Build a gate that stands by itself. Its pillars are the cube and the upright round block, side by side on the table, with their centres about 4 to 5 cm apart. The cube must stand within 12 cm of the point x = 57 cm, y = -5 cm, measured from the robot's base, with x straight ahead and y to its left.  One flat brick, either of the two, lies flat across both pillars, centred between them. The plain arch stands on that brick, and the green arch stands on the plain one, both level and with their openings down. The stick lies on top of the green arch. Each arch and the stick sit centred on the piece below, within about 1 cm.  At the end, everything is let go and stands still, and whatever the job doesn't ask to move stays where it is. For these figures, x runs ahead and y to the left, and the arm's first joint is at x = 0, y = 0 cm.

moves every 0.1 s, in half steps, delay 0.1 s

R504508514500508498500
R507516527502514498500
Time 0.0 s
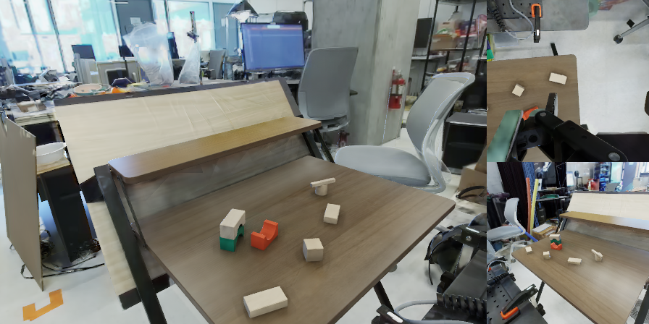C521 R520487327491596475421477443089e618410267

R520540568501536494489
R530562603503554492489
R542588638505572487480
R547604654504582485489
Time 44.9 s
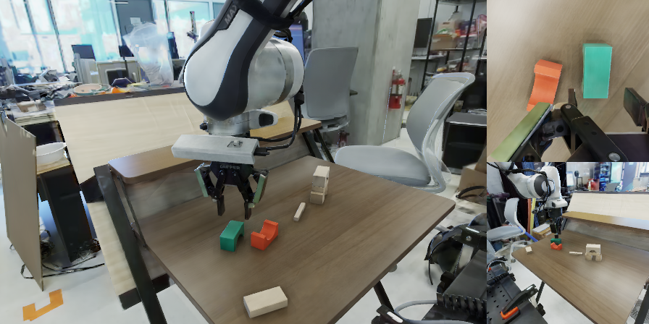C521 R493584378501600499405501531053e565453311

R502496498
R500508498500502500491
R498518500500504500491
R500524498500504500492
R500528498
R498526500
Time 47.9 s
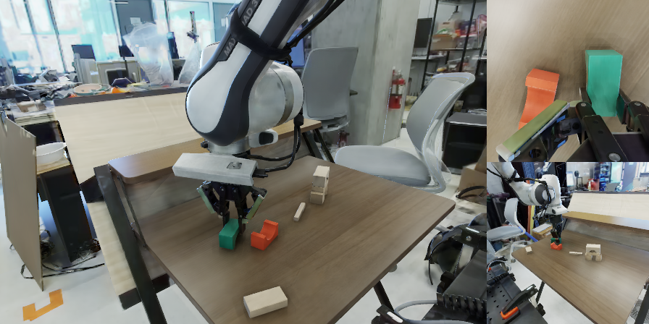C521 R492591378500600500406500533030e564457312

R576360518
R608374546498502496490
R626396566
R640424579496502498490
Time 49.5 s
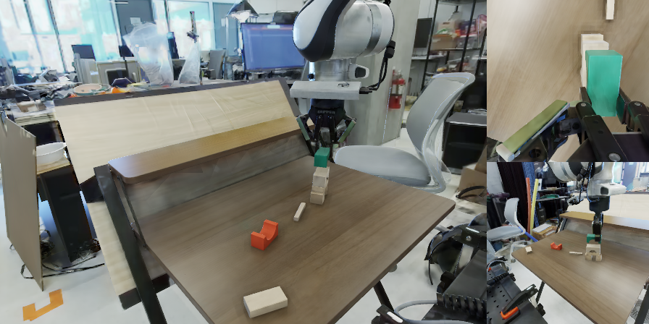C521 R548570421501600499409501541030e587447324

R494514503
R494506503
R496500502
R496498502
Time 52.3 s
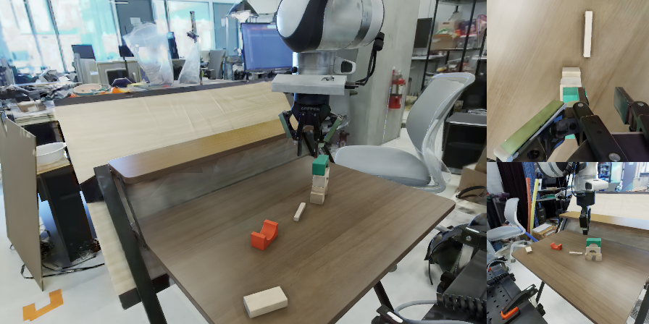C521 R534567408498600499408499539034e584442318

R481598442501506494500
R499598470502506496500
R507574489502506496500
R508552499502506498500
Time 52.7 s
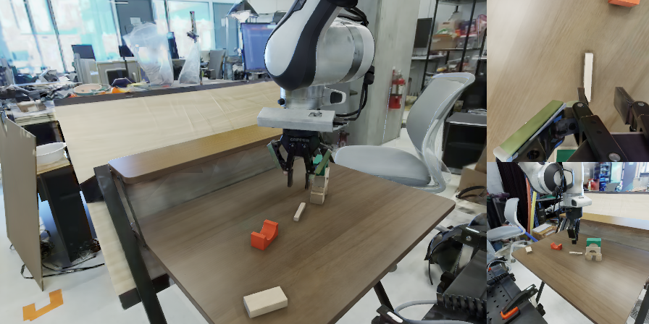C521 R529581398500600499408500538035e579445317

R504524502
R500506502
hold
R498496502
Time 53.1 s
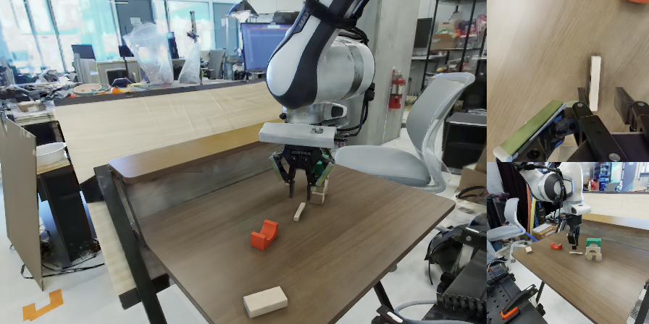C521 R530586398500600499408500539035e578448319

hold
hold
hold
hold
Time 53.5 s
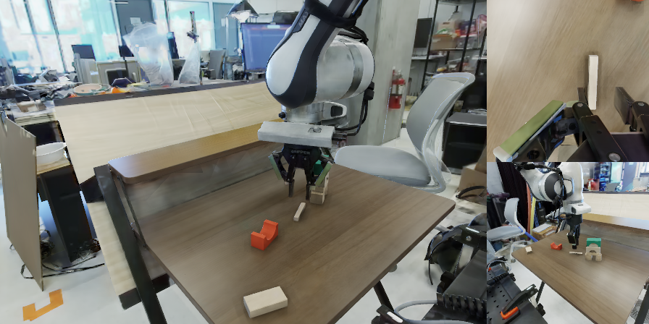C521 R529586399500600499409500541035e578448319

hold
R502516500
R500530502
R500548502
R498562504
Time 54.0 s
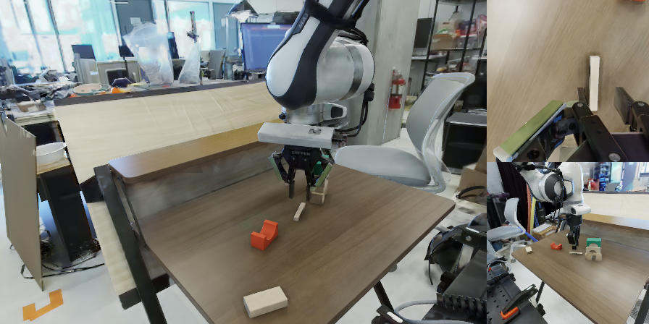C521 R530587398500600499409501541035e577449319

R498558504
R498548504
R496530504
R497516506
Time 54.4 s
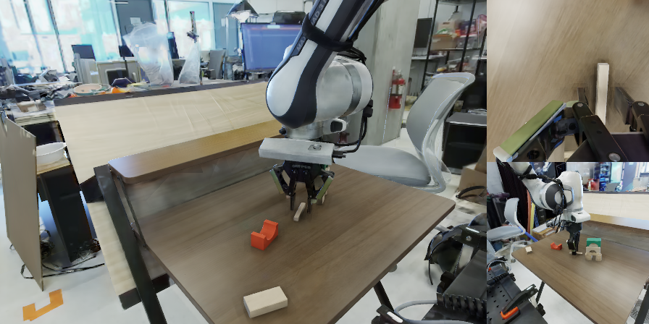C521 R530594397501600499409502541035e576453321

R495508507
R495504507
R496506504500500502491
R496506504500500502491
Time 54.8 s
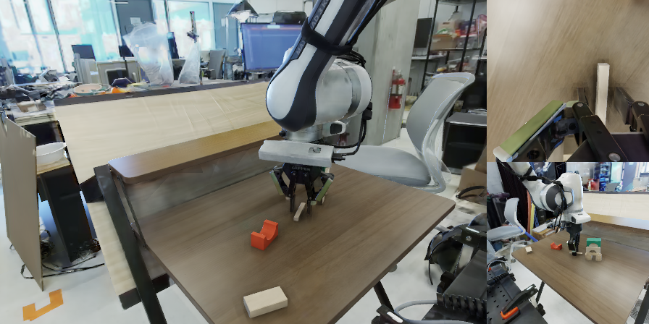C521 R530595398501600499409501541034e575453321

R498506502500500502484
R498506502500500500492
R498504502500500500476
R498502502500500500483
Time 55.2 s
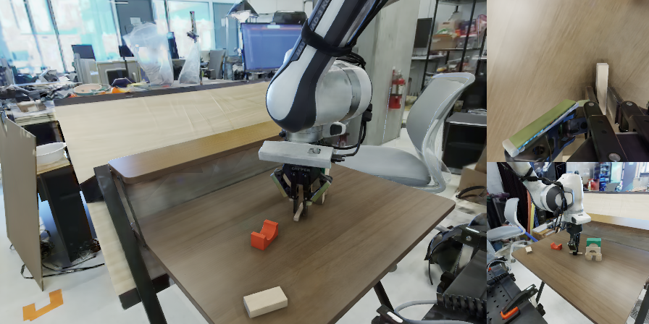C521 R530595398501600499409501541017e575454322

R505482493500500500485
R510466483500500500491
R512418481500498500491
R516370478500498500491
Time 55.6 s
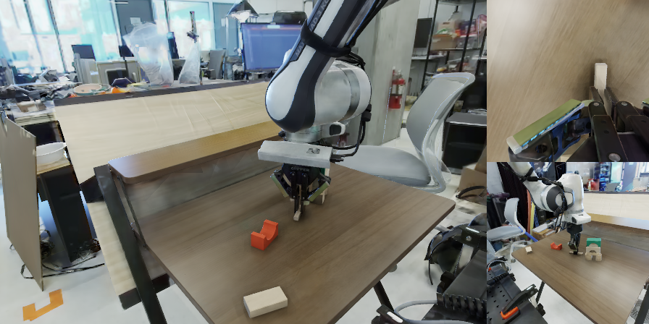C521 R529595399500600500409500541010e576453321

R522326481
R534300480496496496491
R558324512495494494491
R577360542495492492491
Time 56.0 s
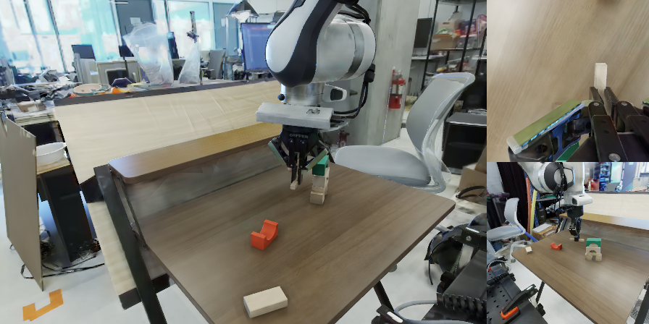C521 R528573402497600501409497542006e580443317

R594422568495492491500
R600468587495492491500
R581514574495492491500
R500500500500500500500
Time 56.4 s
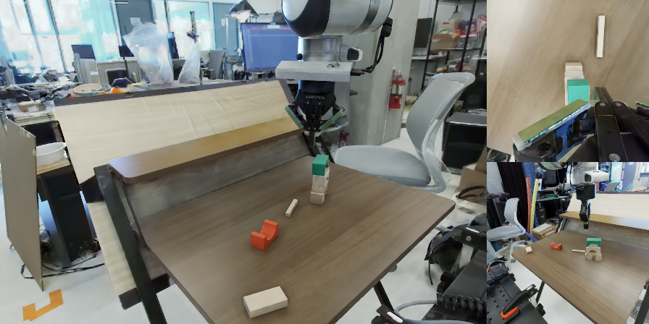C521 R537559411497600501409497541000e586438316

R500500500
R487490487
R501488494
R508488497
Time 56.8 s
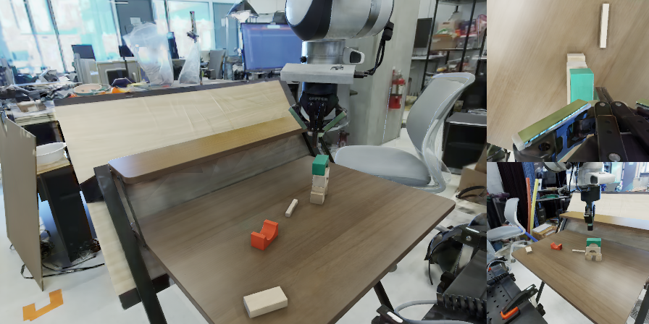C521 R540561414497600501408497540000e587440318

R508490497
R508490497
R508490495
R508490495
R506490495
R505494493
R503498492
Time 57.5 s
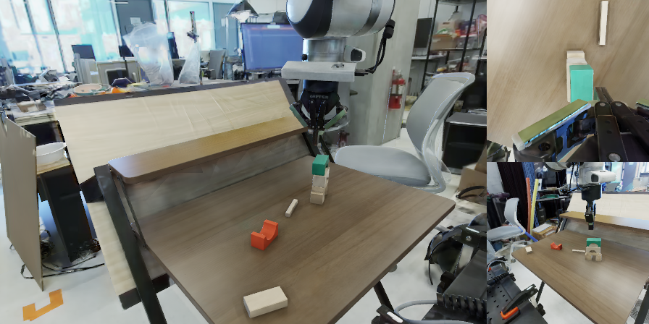C521 R541560415497600501409496541000e587439318

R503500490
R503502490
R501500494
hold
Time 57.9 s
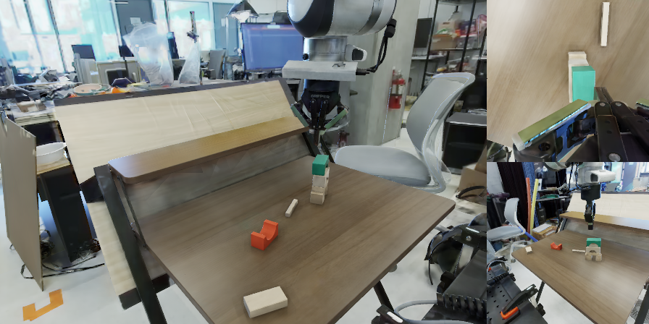C521 R541560414497600501409497541000e587439317

hold
hold
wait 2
R487502489500500498514
R475504479500500498506
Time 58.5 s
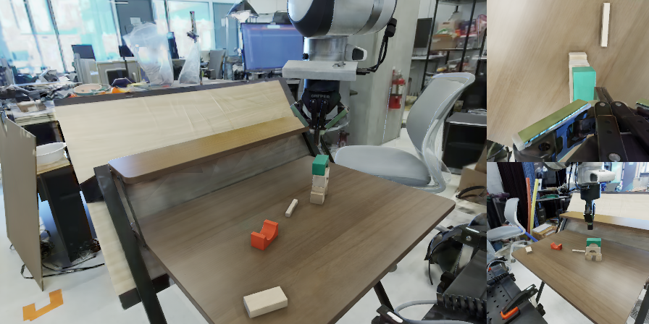C521 R541559414497600501409497541001e587438317

R447522456500500496520
R425540438500500496512
R425576440499500494527
R432608453501500494517
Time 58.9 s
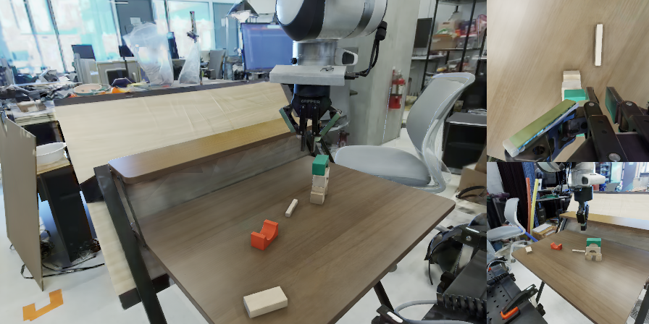C521 R535561408498600499409498541017e585438315

R457628479501500494510
R478636498
R490612515
R489582523
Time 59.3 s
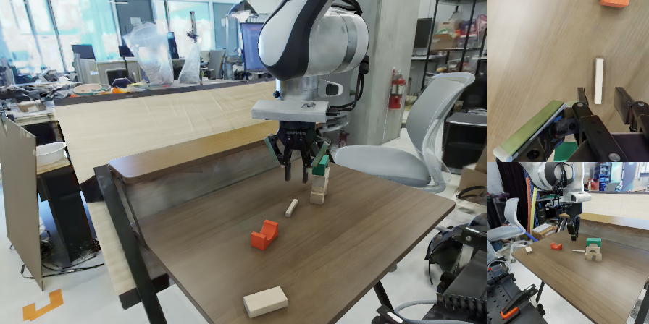C521 R528578399502600498409502542035e578445316

R485548526
R483524526
R483514524
R484510522
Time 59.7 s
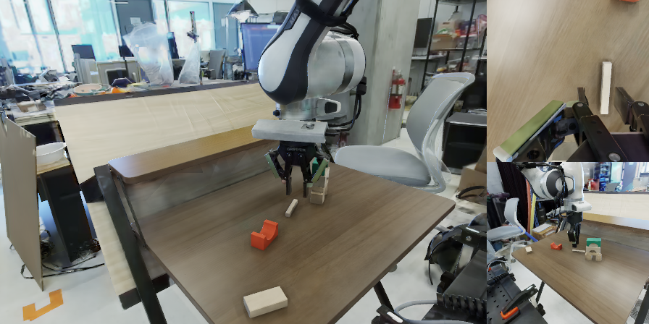C521 R528584399503600498409503541035e575449318

R486512520
R488514515
R491514511
R495510507
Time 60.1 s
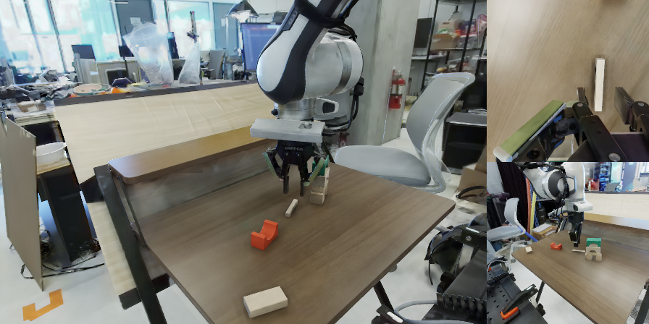C521 R526585401501600499409502542035e575450319

R496504502
hold
R500496498
R502496498
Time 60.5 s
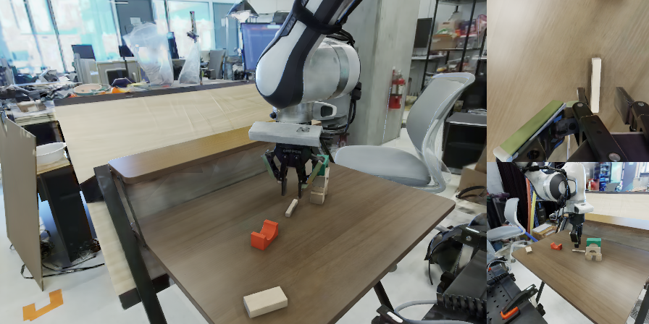C521 R526586402501600499409501542035e575452320

R504496498
R504496498
R504496498
R504496498
R504496498
R504496498
R502512500
R502528502
R502546502
R500562504
R498558504
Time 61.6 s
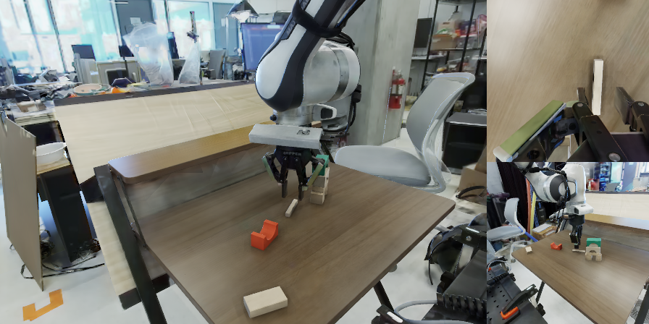C521 R526588402501600499409502542035e575453321

R496550504
R494532505
R493518507
R493510509
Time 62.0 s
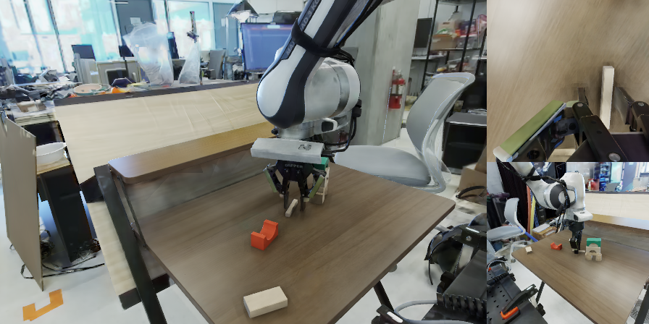C521 R527594401502600499409502541035e574456322

R493508509
R493510507500500502491
R493510507500500502491
R494510505500500502485
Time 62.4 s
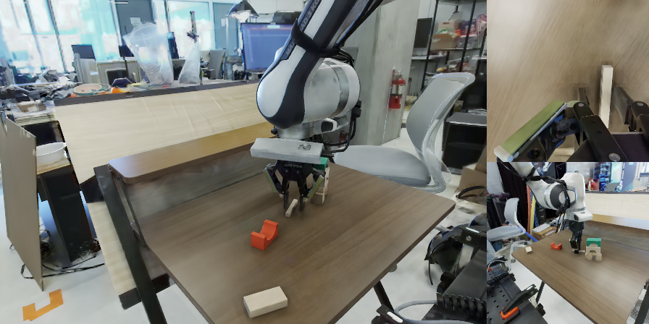C521 R527594401502600499409502541034e574456322

R494508505500500502492
R496506502500500500475
R498502502500500500482
R498500500500500500484
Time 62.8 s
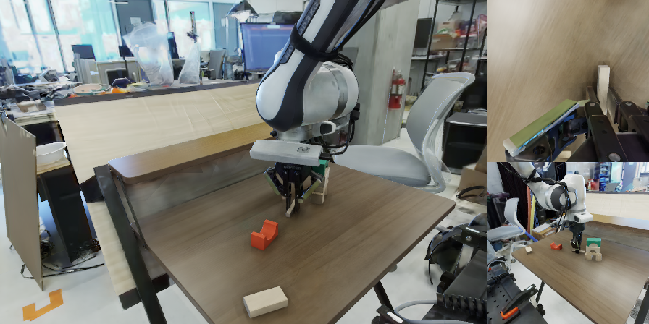C521 R526596402501600499409502541013e573458322

R500498498500500500491
R500498498500500500491
R500498498500500500491
R505488491
R510476485
R512448481
R515420476
R515384476
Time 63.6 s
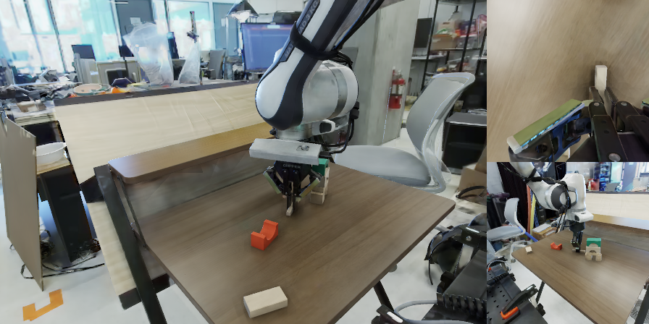C521 R526594402501600500409501541009e574456322

R519360474
R532348478
R544348483495498494491
R570374510495496494491
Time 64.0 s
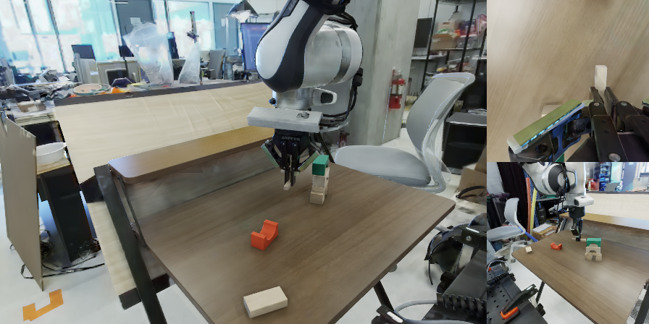C521 R525576404498600501409498542009e577447318

R592400534495492492491
R608442552495492492491
R614472564495492492491
R590504552495492494491
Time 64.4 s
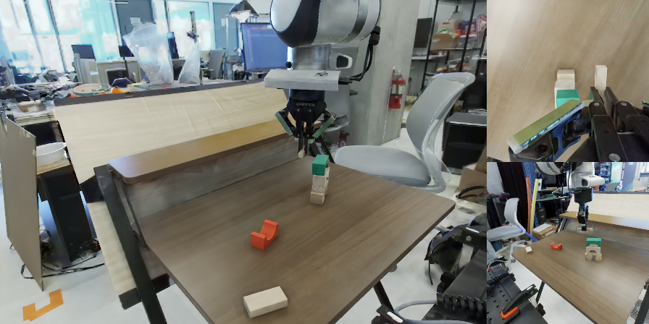C521 R535562411499600501409498540009e583440316

R564526535495492494491
R530536517495494494491
R508540503496496496491
R498530500
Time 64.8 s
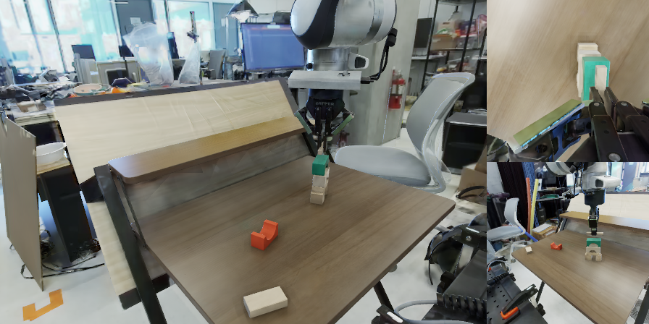C521 R545565417500600500408500539009e586442320

R496520500
R498508502
hold
hold
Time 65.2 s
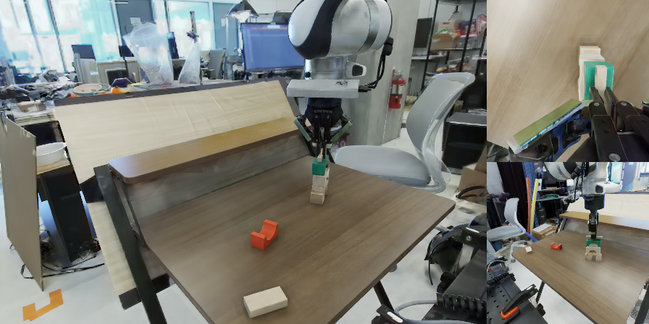C521 R545568417501600499408501538009e585444321

hold
hold
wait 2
R500504500
R498508500
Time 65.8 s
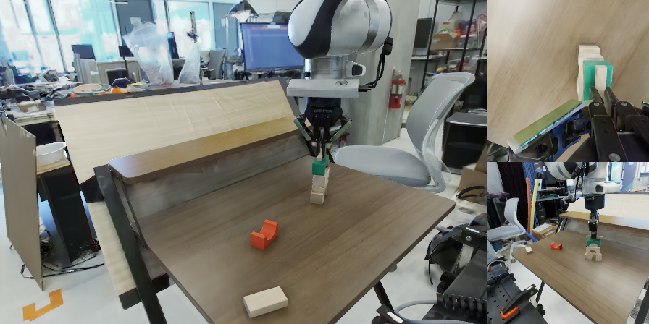C521 R545568417501600499407501538009e585444321

R498510500
R496512500
R496508500500500500520
R496506500500500500520
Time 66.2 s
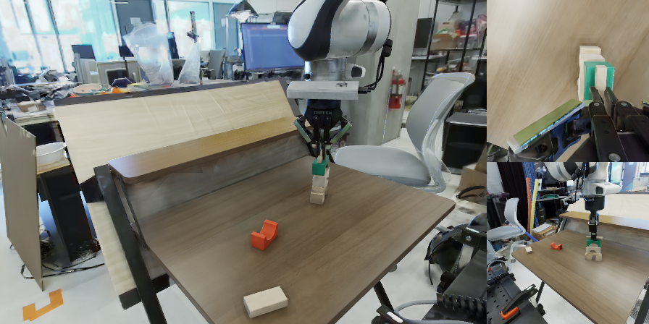C521 R545569417501600499407501537009e585445322

R501492494500500500535
R505480487500500500526
R508448483500500500540
R510416479500500500540
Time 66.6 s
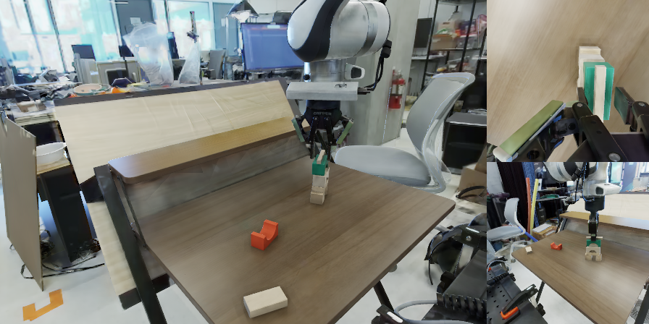C521 R544569417501600499407501537040e585445321

R511398477500500500540
R515394470498500498535
R514416480498500496526
R511438491497500494518
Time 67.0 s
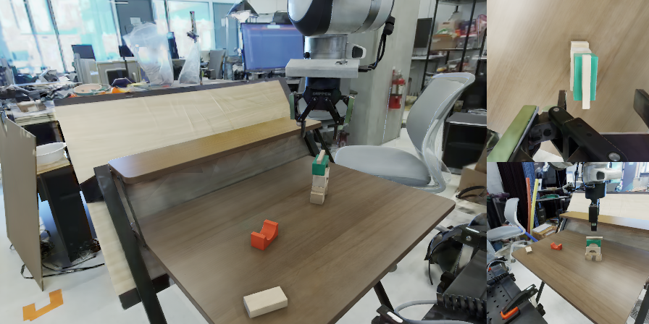C521 R543559418498600501407498538071e587440319

R513466492497500492509
R513484492497500492500
R515492490497500492500
R515494490497500492500
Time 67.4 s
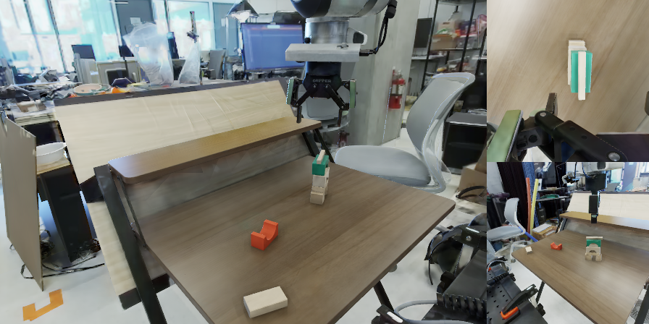C521 R543552418497600501407497538089e588438317

R515494490497500492500
R515494490497500492500
R511494493499500492500
R505494493
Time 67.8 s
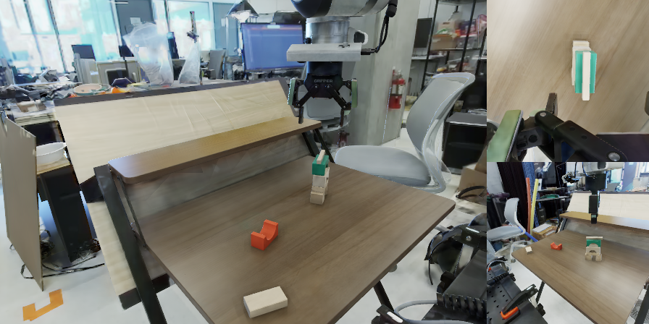C521 R544552418499600499407500537089e588438317

R502494496
R500496496
R502496498
hold
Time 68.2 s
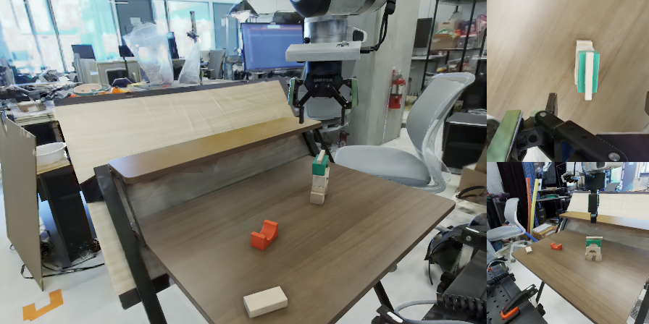C521 R544551417502600500407502537089e588438317

hold
hold
hold
hold
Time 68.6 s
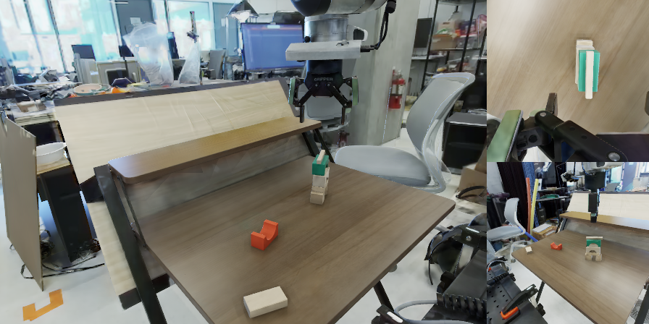C521 R544551417502600500407502537089e588438317

hold
hold
hold
hold
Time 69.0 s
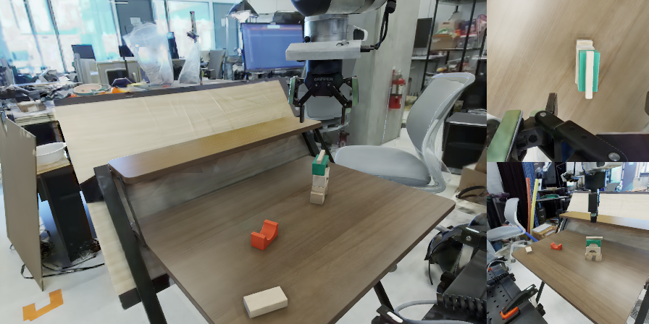C521 R544551417502600500407502537089e588438317

hold
hold
hold
hold
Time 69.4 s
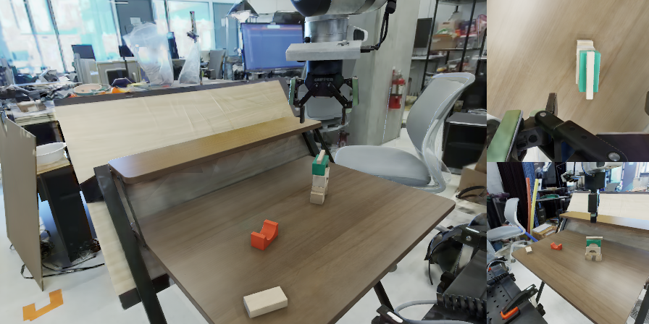C521 R545551417502600499407502537089e588438317

hold
hold
hold
hold
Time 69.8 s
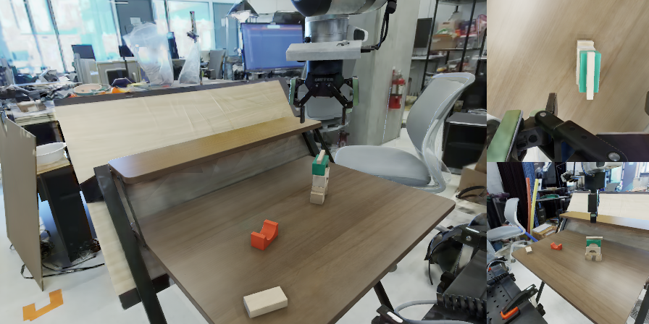C521 R545551417502600499407502538089e588438317

done
